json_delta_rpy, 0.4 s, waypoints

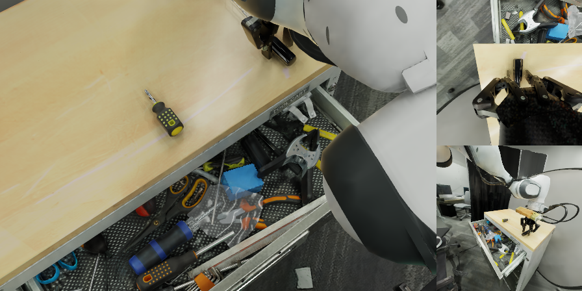R 660 -177 16, -10 0 -100, 0 100 0, 46. Camera 228 276 767, 39 -29 -87, -60 -80 0

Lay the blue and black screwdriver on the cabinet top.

{"arm": {"position": {"x": -18.9, "y": 32.9, "z": 56.6}, "rotation": {"roll": 1.3, "pitch": -0.4, "yaw": -9.3}, "grip": 0.51}}
